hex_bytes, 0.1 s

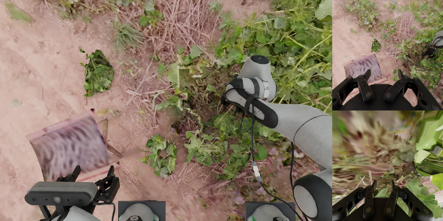R 310 1005 25, -5 85 -52, 87 -21 -44, 52. L -207 523 -144, -1 88 47, 100 1 -1, 89. Camera 1055, -3 100 3, 100 3 0

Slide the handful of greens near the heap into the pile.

8008008008008008006B080080080080080080000C
